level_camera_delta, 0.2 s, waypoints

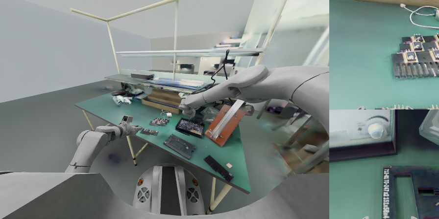R 253 498 748, 35 70 62, 87 0 -49, 33. L -208 500 585, 23 54 81, 96 0 -28, 33. Base. Camera 582, 0 50 87, 100 0 0

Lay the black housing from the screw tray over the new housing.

R507519513499500499501 L500501499499501500502 B499500499
